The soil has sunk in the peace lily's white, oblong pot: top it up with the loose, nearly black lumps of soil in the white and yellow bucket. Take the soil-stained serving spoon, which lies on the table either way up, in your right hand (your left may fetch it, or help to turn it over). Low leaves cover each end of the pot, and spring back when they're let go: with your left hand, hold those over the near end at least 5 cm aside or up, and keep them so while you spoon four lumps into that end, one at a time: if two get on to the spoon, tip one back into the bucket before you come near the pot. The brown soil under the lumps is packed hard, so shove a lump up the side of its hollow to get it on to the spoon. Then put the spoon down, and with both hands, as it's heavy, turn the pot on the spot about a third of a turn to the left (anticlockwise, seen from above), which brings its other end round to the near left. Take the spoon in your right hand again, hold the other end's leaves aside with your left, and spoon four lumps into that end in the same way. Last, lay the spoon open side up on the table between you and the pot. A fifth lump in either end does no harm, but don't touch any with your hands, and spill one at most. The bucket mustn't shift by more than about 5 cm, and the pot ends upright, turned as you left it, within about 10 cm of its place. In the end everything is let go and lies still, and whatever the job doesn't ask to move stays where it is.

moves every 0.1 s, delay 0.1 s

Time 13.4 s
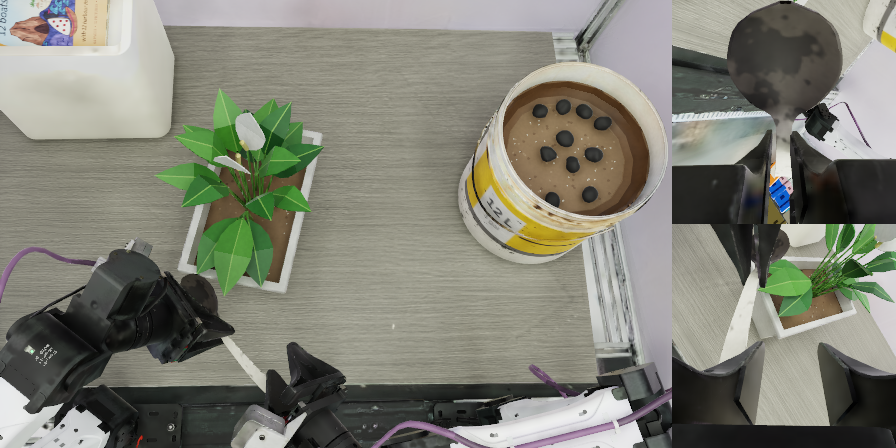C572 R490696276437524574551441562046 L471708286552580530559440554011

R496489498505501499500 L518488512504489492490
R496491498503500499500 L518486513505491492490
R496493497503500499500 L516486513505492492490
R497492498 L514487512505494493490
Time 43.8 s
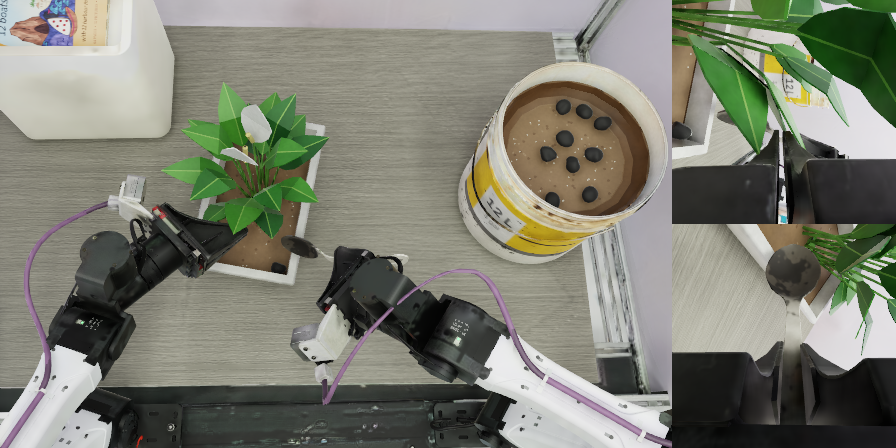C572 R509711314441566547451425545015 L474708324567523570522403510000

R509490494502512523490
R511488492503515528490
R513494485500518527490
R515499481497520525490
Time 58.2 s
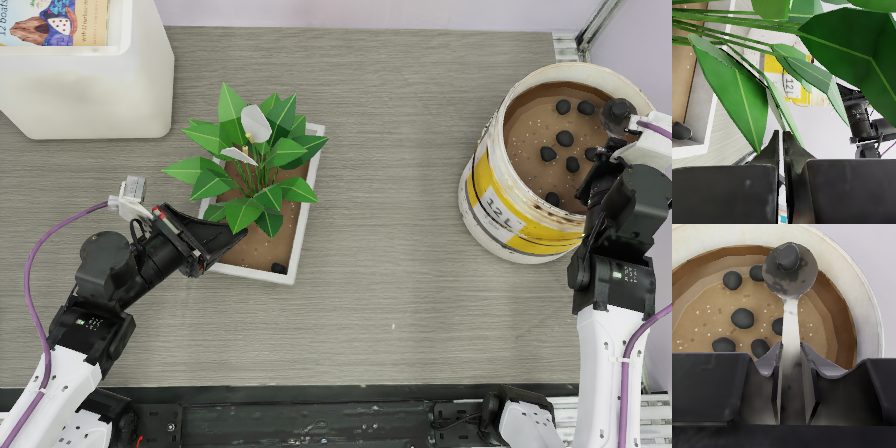C572 R607695345540534585591490461015 L474708324567523570522403510000

hold
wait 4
R487491489500493505490
R473481479501487511490
R462477471502482513490
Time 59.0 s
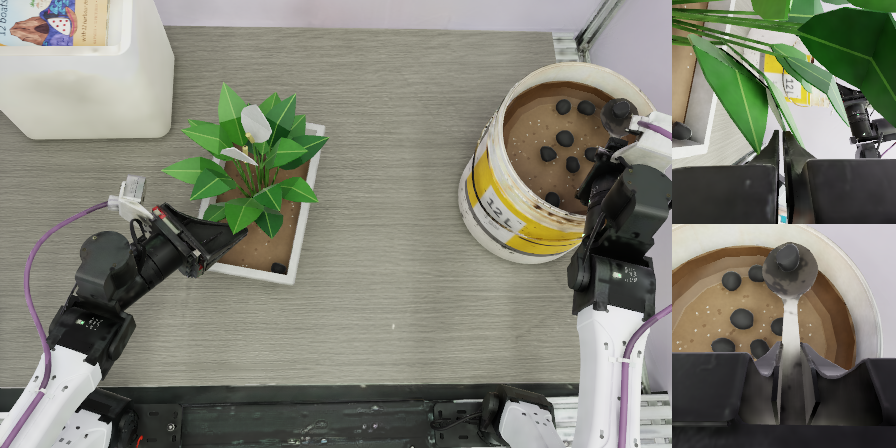C572 R606694345539534585592491461015 L474708324567523570522403510000

R456473468504479512490
R457481469503479510490
R455494472500480508490
R454502474498481506490
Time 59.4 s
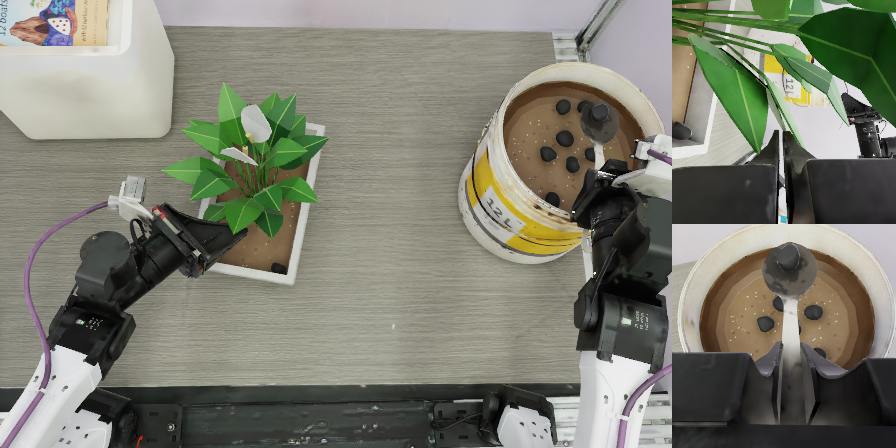C572 R595684335520530593598502478015 L474708324567523570522403510000

R455505475497483504490
R452510476497483503490
R451516476496483502490
R455521479495485502490
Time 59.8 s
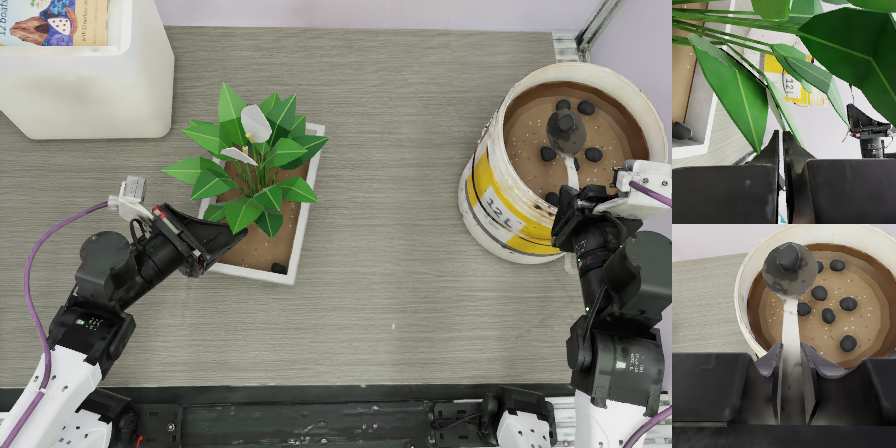C572 R583682329507526596600503492015 L474708324567523570522403510000

R458524479495486502490
R461524480496488501490
R464524482496489501490
R465525483496489501490
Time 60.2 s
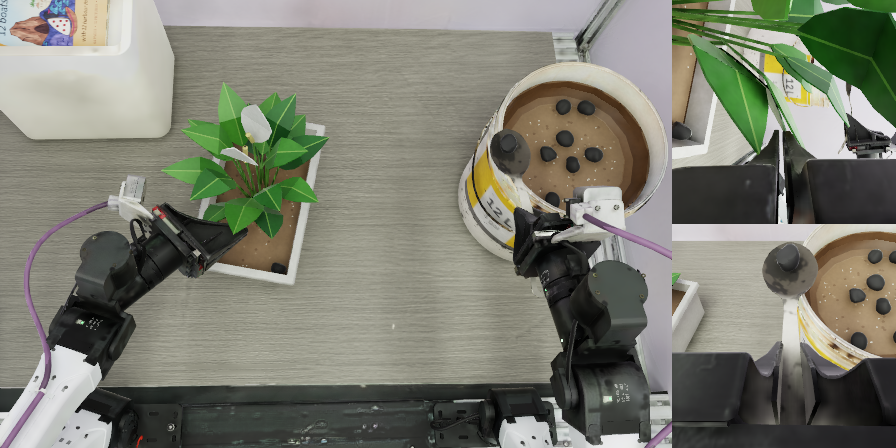C572 R568685322489526596599504510015 L474708324567523570522403510000

R466525484496490501490
R466527485497490500490
R465529486497490500490
R466527487498490500490
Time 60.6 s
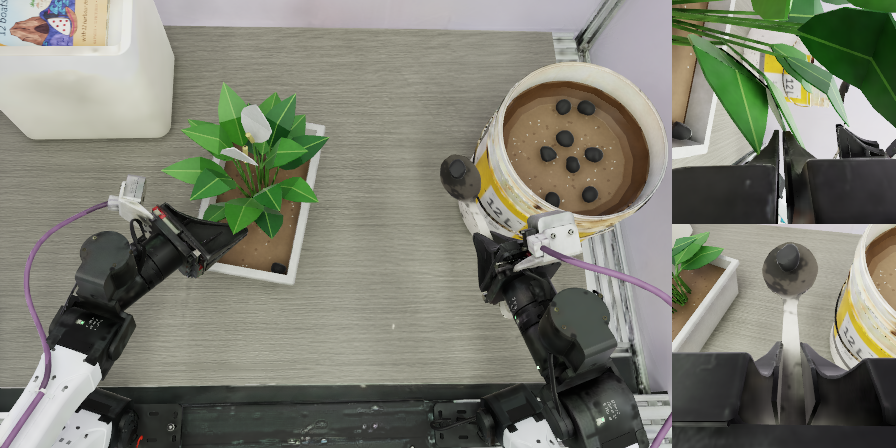C572 R555690316474526593596505526015 L474708324567523570522403510000

R467524488499491501490
R477515494500494501490
R477515493500494501490
R475516492500493501490
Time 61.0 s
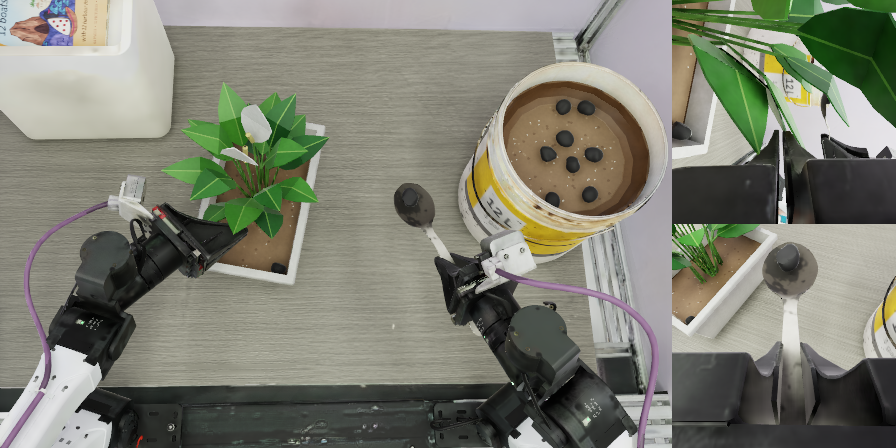C572 R545698311462528588592505539015 L474708324567523570522403510000

R467521487499489501490
R472518489498491500490
R473517490498491500490
R471517488497490499490
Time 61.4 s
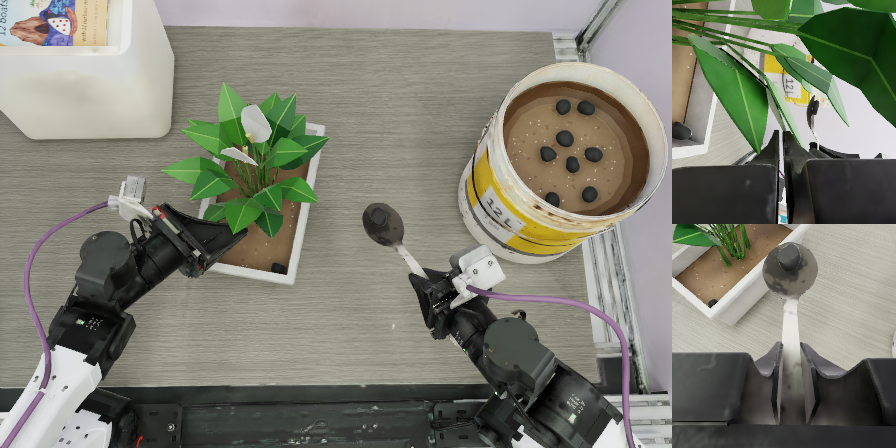C572 R536703306451529582587506550015 L474708324567523570522403510000

R465523484496487498490
R471522486496489498490
R470521488496489497490
R467519489496489496490
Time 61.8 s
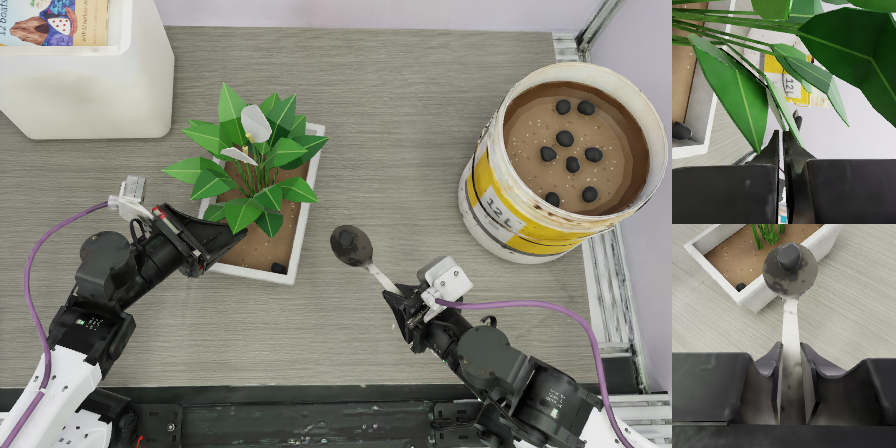C572 R527708302442533574580506560015 L474708324567523570522403510000

R459520487495486495490
R455520497494484490490
R455515508493482487490
R466504510496485491490
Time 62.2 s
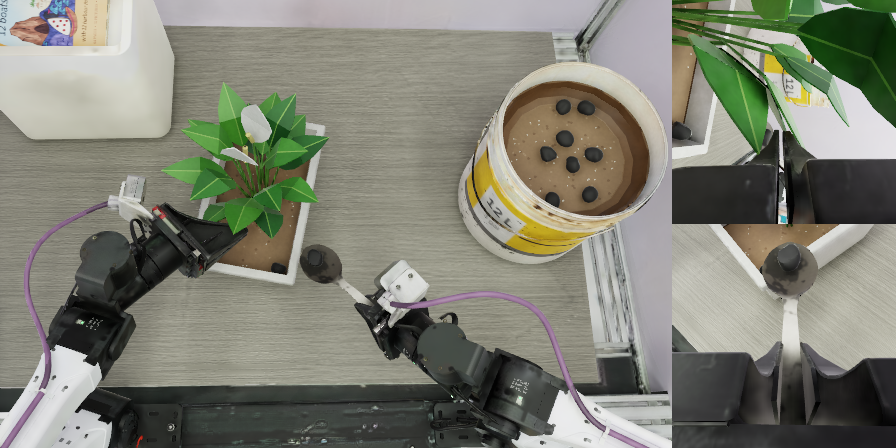C572 R517716299437543565572503569015 L474708324567523570522403510000

R474493517500485489490
R483490518503484486490
R485490523505482480490
R489499523504482476490
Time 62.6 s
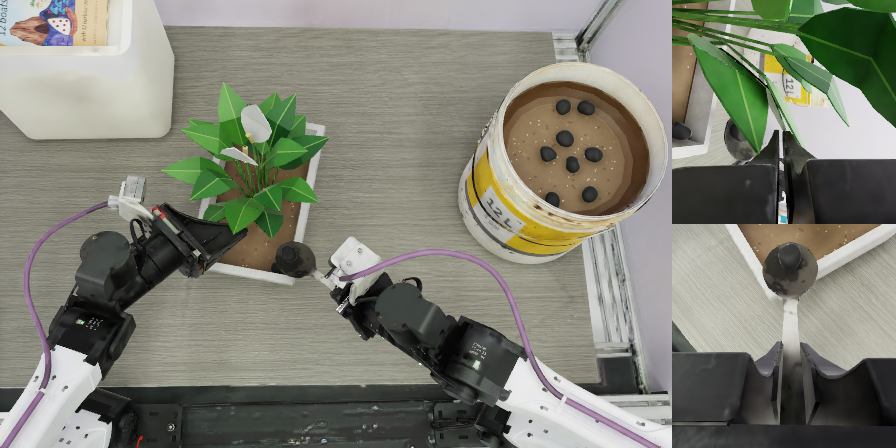C572 R508716306437552557565496576015 L474708324567523570522403510000

R497507513502485479490
R500508507501487482490
R501505506501489486490
R499502507501490488490
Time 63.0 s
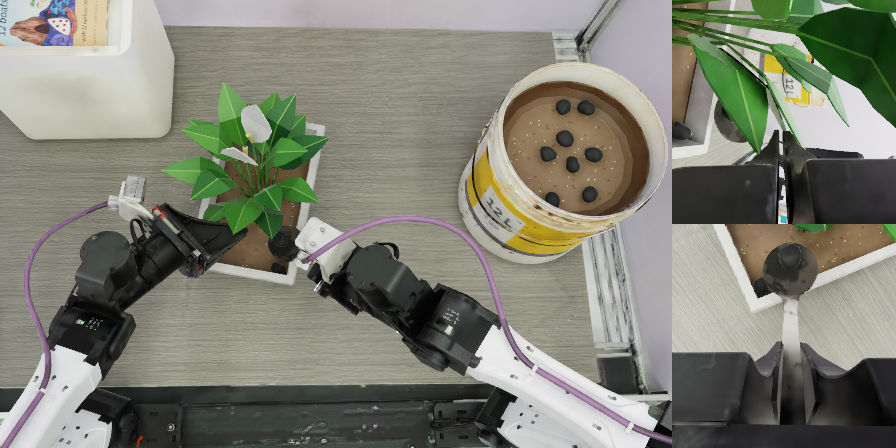C572 R505715312441561552554482582015 L474708324567523570522403510000

R498502508501491489490
R499503506501492490490
R500503503508485485490
R502503500516478481490
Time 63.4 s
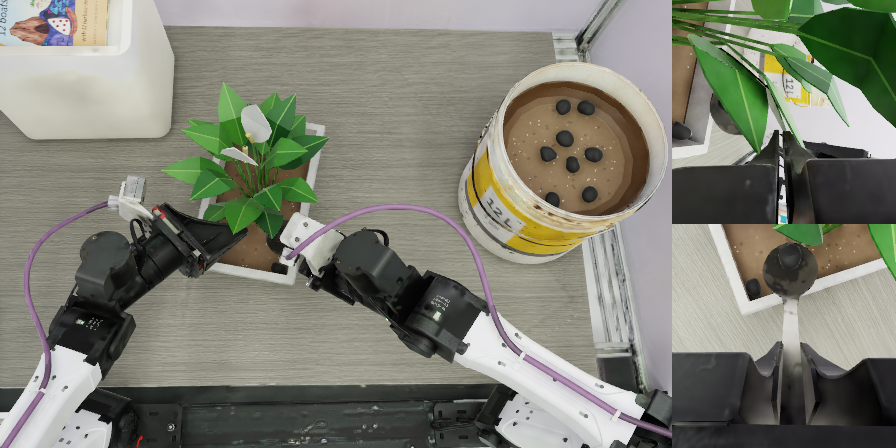C572 R504714315442564551548476584015 L474708324567523570522403510000

R503503499523471476490
R502503498527466473490
R503502498526468474490
R505501498523472476490
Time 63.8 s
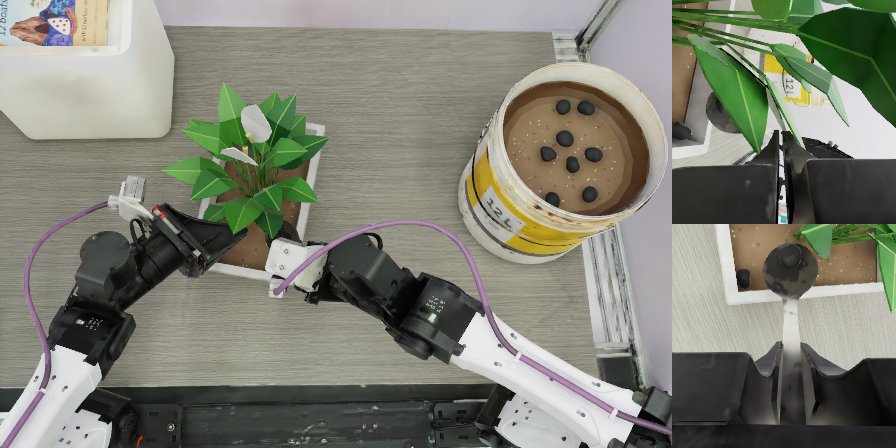C572 R503714316442564550521453586015 L474708324567523570522403510000

R506501499529466472490
R506501498537459466490
R506501496535461468490
R504498497530466473490
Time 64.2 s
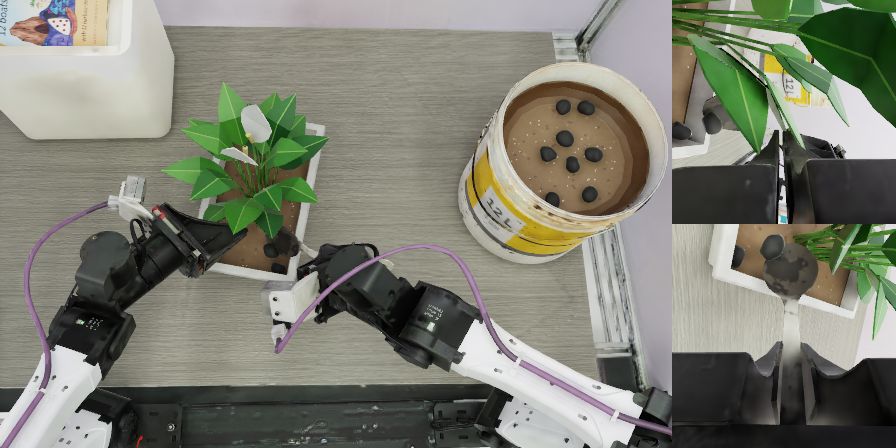C572 R503713315442565549476429566015 L474708324567523570522403510000

R502496500520478482490
R502498500512486489490
R502502498506492493490
R502503497503495495490
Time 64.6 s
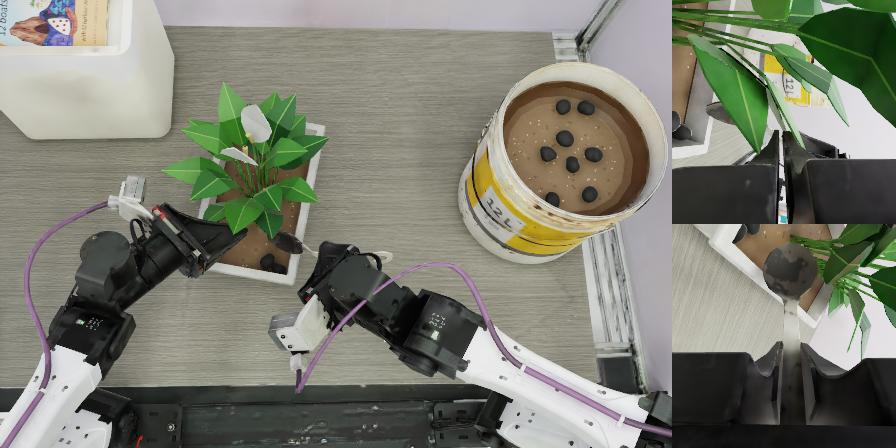C572 R503711316442565549458424550015 L474708324567523570522403510000

R502503497501496496490
R502504497501497497490
R503504497500498498490
R503504497
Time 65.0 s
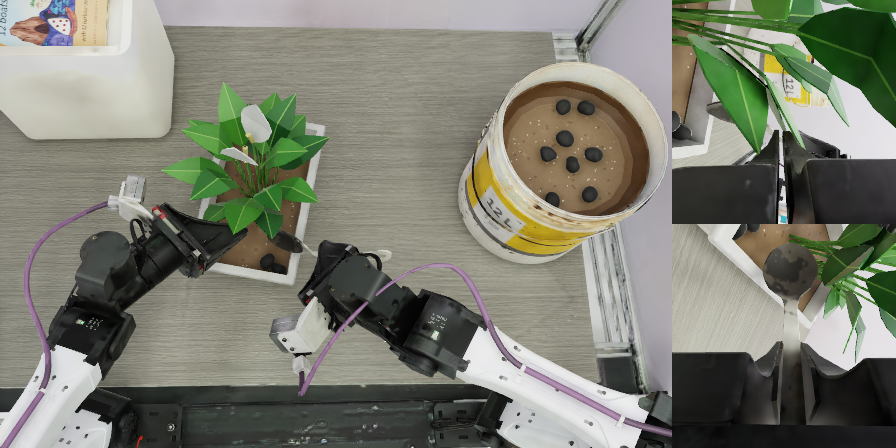C572 R503711316442565549455424546015 L474708324567523570522403510000

R501503497
R500502498
R500502498
R500503498
R500502499
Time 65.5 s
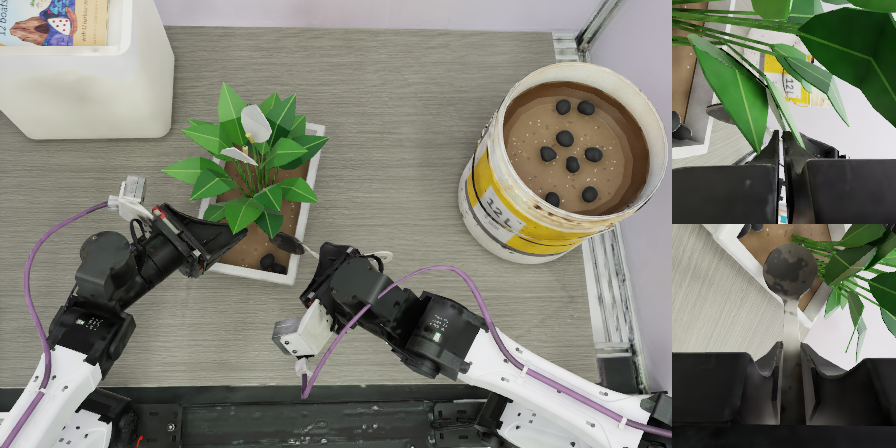C572 R504712315442565549454424546015 L474708324567523570522403510000

hold
hold
hold
hold
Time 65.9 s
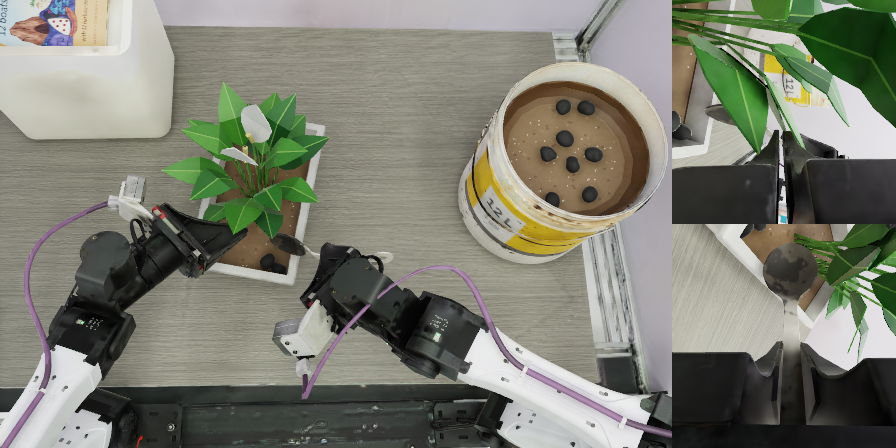C572 R504712315442565549453425546015 L474708324567523570522403510000

R502495499501503507490
R504489498503507515490
R511491493504511522490
R514490490505514528490
R520491486503518527490
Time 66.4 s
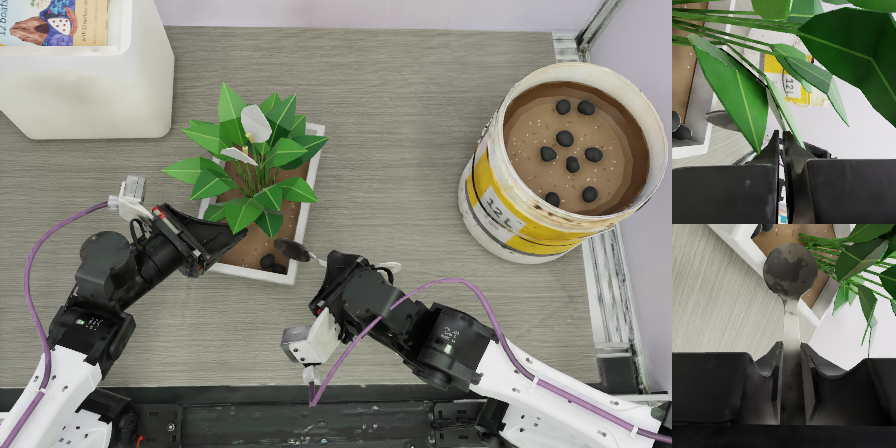C572 R507714312439561551461421547015 L474708324567523570522403510000

R523493483500520524490
R523494483498521520490
R530491485494522517490
R537490487491524513490
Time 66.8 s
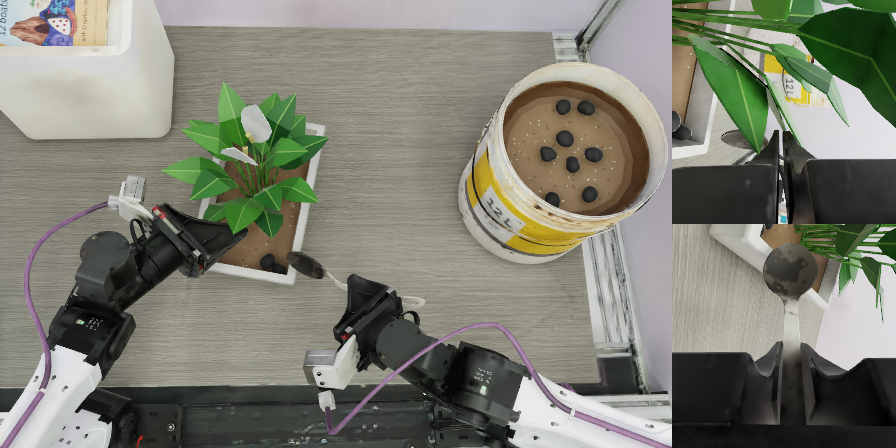C572 R514714304435549558482416551015 L474708324567523570522403510000

R537492491490522509490
R538485497489522508490
R537475503488522509490
R536463510487523512490
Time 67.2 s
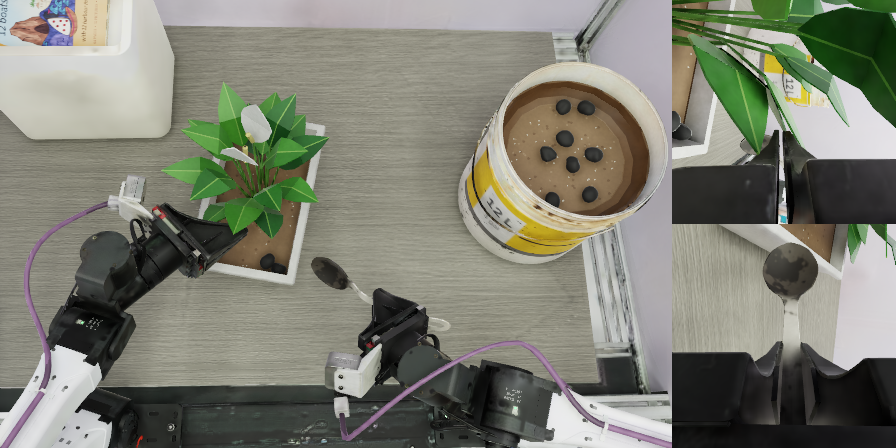C572 R523712299440549564498420560015 L474708324567523570522403510000

R537458515487524513490
R538460520486525513490
R535464518485522513490
R533469517485520513490
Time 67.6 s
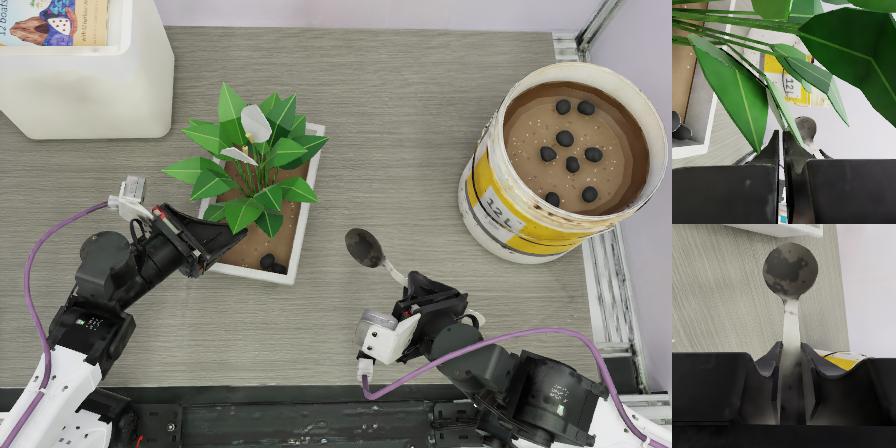C572 R534698304449548572524428565015 L474708324567523570522403510000

R531471516485519513490
R531475516485518514490
R531474516486517515490
R531476516488516516490
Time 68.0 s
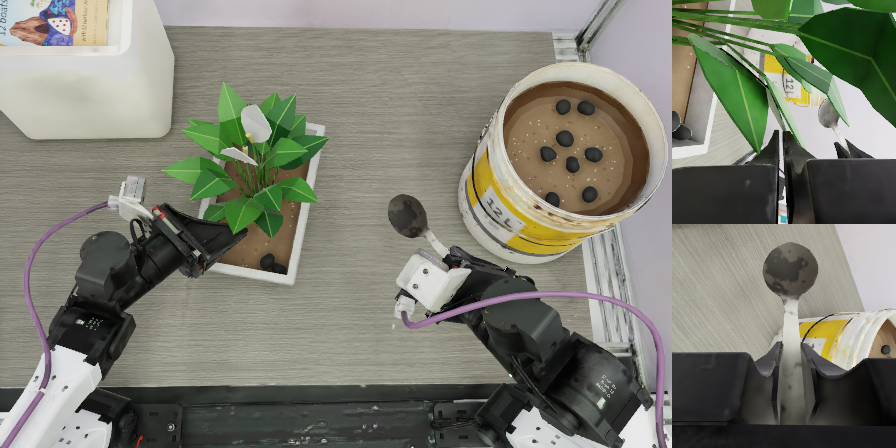C572 R546688311461551577548440564015 L474708324567523570522403510000

R530477516489515517490
R518484510492510514490
R518485512492510514490
R519485514493510514490
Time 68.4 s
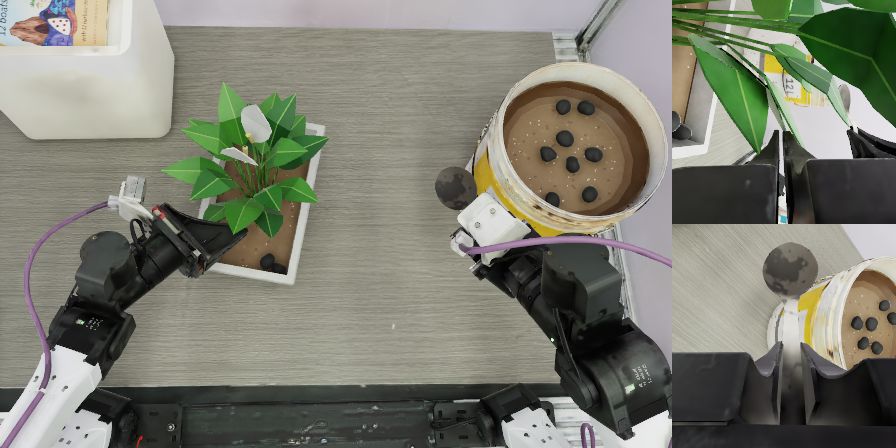C572 R558682316470553579568453557015 L474708324567523570522403510000

R518486514494510513490
R524484517496512514490
R523487516496512515490
R520487515497510513490
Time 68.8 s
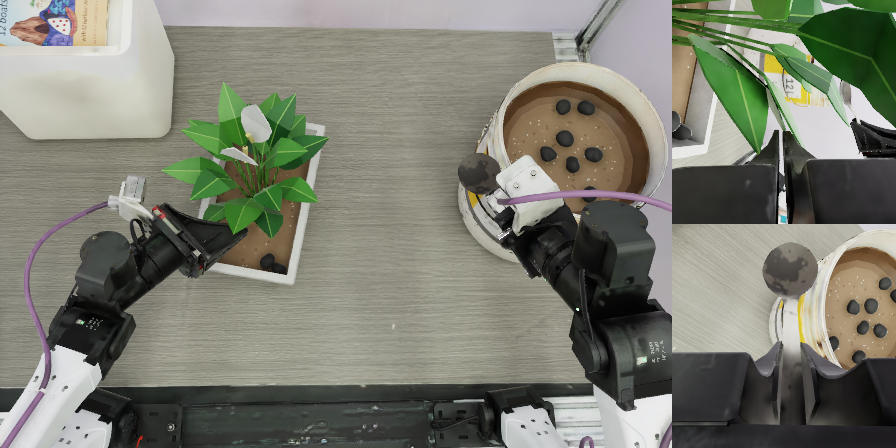C572 R566679321476556579579465549015 L474708324567523570522403510000

R525488518498513513490
R525490520498513514490
R522491517499512513490
R528492520499514514490
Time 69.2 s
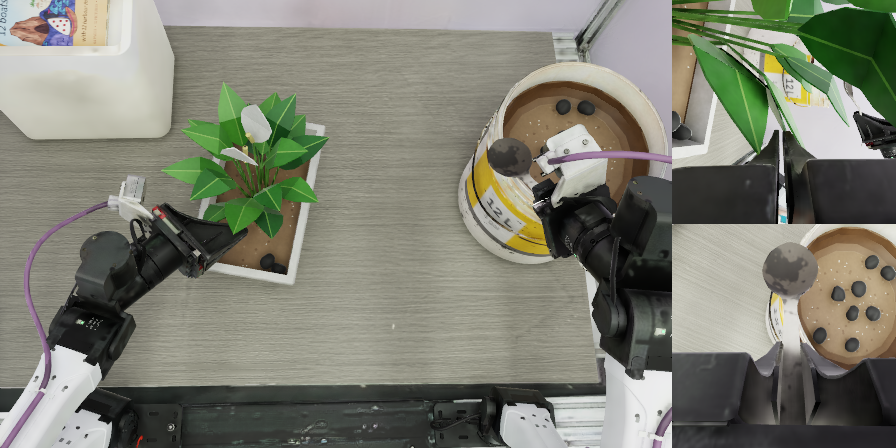C572 R576678326482557580590475537015 L474708324567523570522403510000

R529494521499514515490
R525492520501512513490
R530495522501514514490
R530497523501515514490
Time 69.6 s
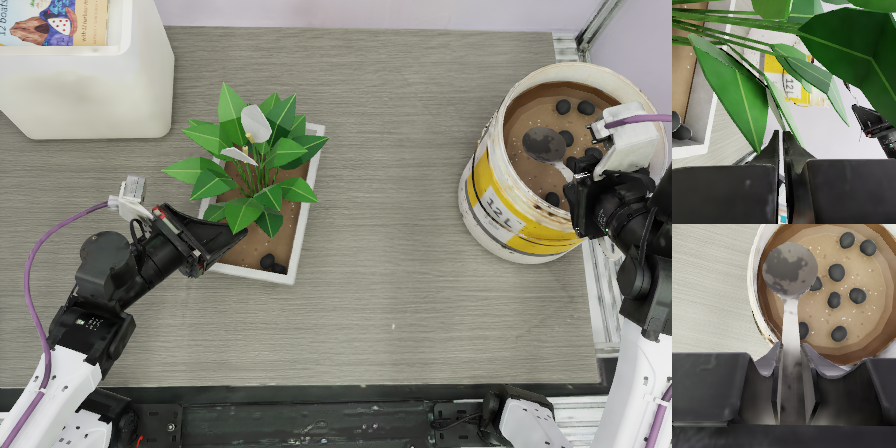C572 R585679330489559580597487522015 L474708324567523570522403510000

R526494522502513512490
R530496524501516512490
R530498525499517513490
R523495520501513510490
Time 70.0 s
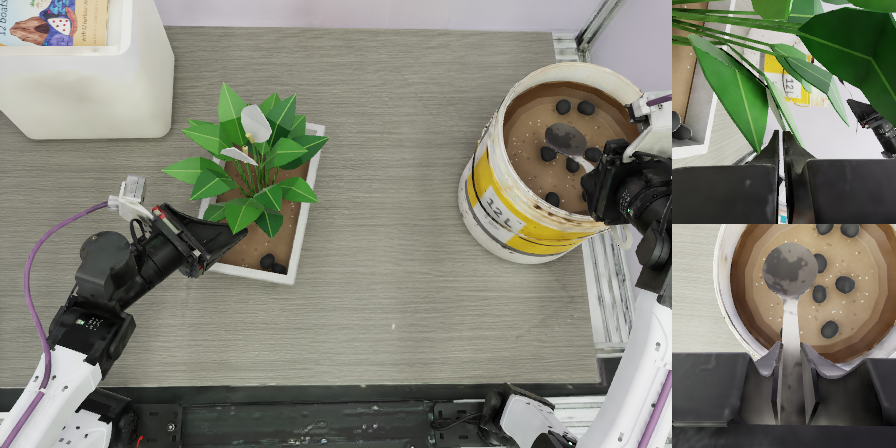C572 R593682334494562578600500508015 L474708324567523570522403510000

R524499521497516511490
R521503518495517511490
R519499515496515508490
R517506512491516509490
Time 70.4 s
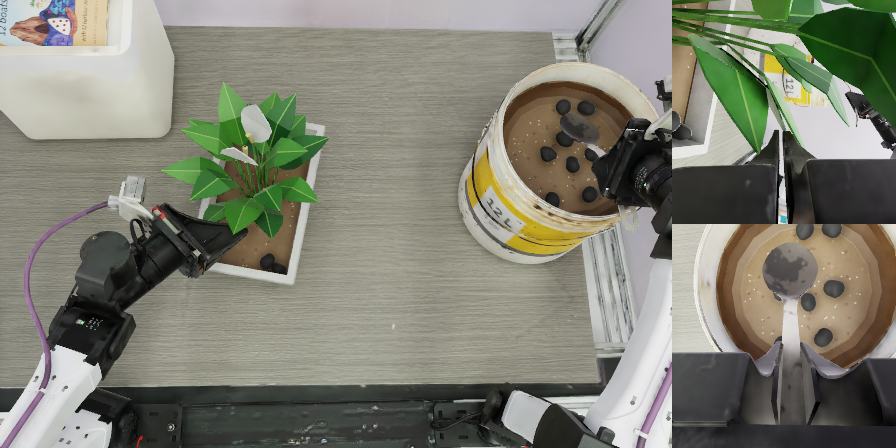C572 R598683340498565576599510495015 L474708324567523570522403510000

R513509509488516509490
R512506508489515508490
R510507508490513507490
R505506506491510505490
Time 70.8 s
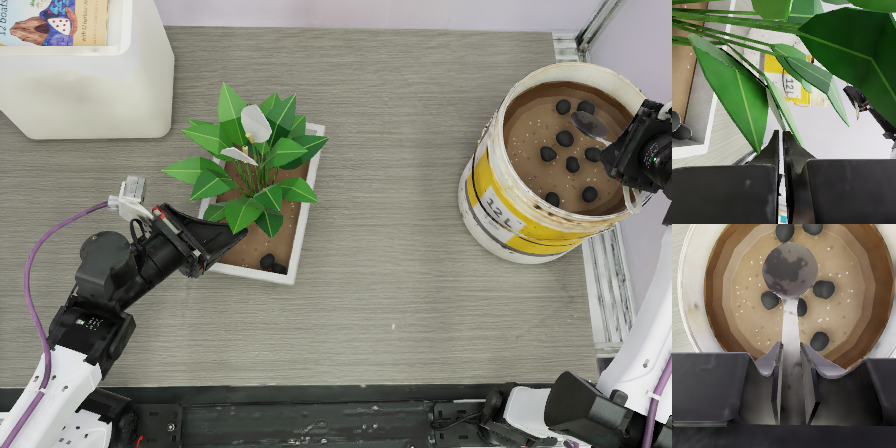C572 R602686344502572569597516481015 L474708324567523570522403510000

R502502507493507504490
R502501508494506503490
R502502508494506503490
R503503508494506503490
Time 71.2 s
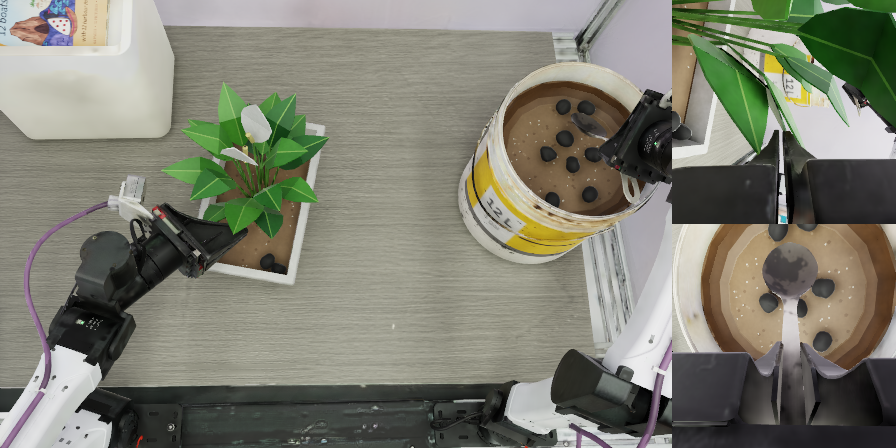C572 R603686346503576564595518474015 L474708324567523570522403510000

R502502506495505503490
R502502503496504502490
R502501501498503501490
hold
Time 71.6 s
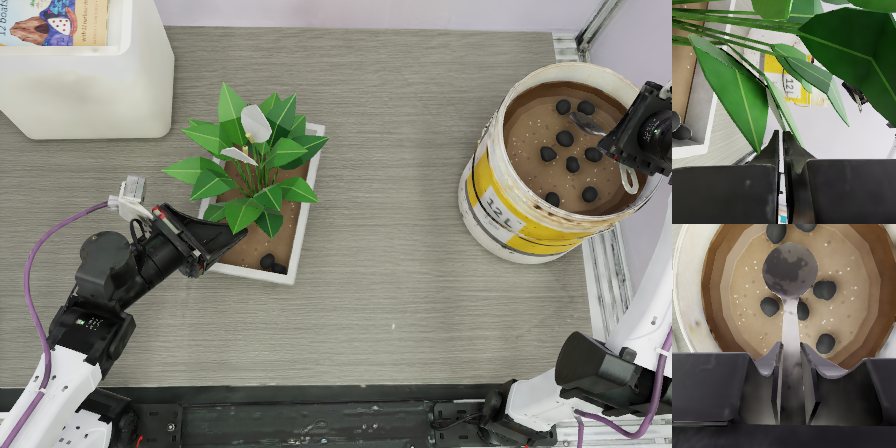C572 R603687348503579561594519471015 L474708324567523570522403510000

R502499501
R502499501
R502499501
R501499502
